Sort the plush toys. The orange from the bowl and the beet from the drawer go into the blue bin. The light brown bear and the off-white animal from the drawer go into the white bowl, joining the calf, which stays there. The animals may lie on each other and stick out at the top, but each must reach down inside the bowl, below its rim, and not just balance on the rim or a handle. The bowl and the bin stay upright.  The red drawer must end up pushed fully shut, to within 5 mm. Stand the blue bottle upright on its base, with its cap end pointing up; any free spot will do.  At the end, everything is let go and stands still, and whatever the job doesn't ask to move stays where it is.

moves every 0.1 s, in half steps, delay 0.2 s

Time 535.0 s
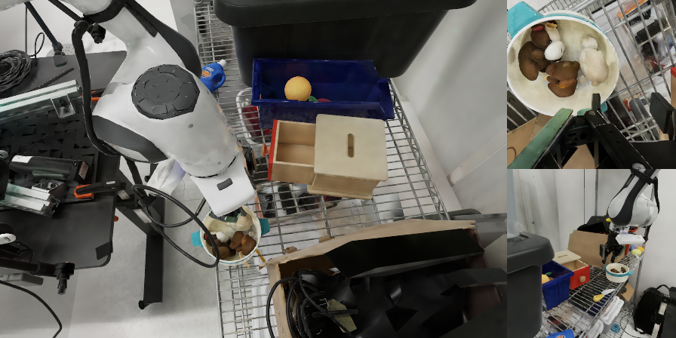C563 R494653311524597502532490594053e393516329

R505492581496490487500
R502492564496492490500
R503494568496494487500
R506496571496494487500
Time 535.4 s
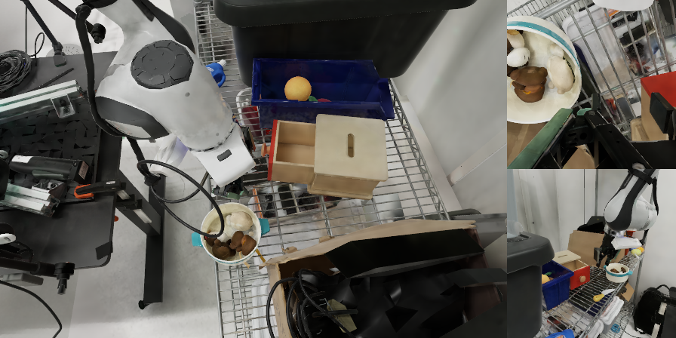C563 R495653322527596503526490596053e393515333

R507498581496494484500
R506498562497496489500
R514508562497492486500
R527518561496488482500
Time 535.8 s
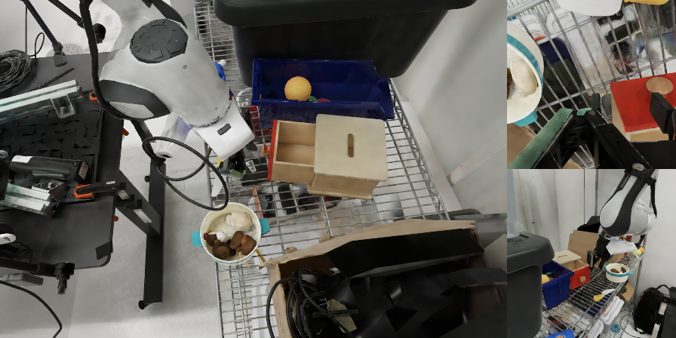C563 R496653333532595504520490597053e393516337

R531524556494488480500
R547542535494490486500
R564556512496494490500
R589546492496496493500
